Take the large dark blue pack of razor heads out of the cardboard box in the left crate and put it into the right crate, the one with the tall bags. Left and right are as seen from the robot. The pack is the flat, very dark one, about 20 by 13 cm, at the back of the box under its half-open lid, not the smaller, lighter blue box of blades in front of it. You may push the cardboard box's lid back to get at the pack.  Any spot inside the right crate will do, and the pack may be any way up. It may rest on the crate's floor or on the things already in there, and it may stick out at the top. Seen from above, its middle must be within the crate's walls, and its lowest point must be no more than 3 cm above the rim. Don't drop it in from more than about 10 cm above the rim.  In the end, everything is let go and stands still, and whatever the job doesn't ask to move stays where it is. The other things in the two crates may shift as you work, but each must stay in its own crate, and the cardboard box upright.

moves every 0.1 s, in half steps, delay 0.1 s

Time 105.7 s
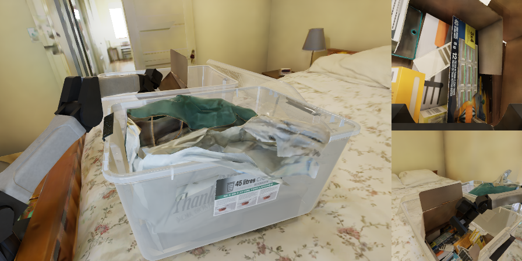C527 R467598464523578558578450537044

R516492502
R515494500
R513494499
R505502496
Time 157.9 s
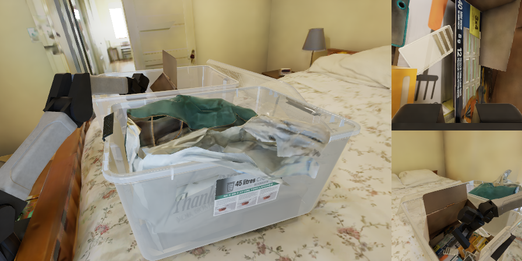C527 R462599460543579544569440540007

R499454513513500499494
R499448513513500499494
R499444513514500498494
R499438513514500498494
R499432513516500497494
R501426513516500497494
R501420513518500496494
R500416511518500496494
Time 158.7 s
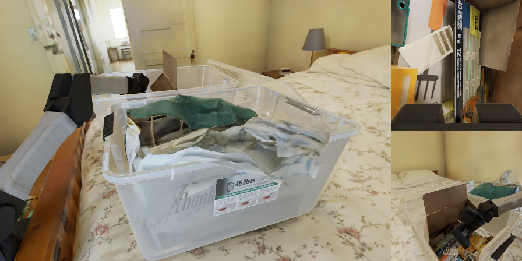C527 R462598460543579544569440540007

R500418511518500496494
R501420513517500495494
R502426514517502495494
R503430512515502495494
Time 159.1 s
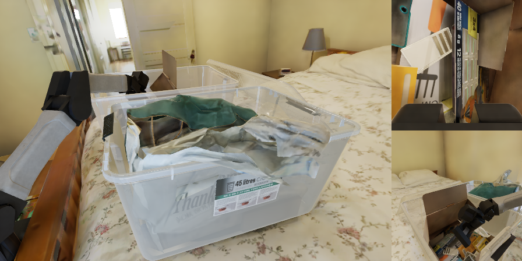C527 R461597460541579546569440540006

R504430514515502495494
R504430514515502495494
R503432512515502495494
R503440512515502495495
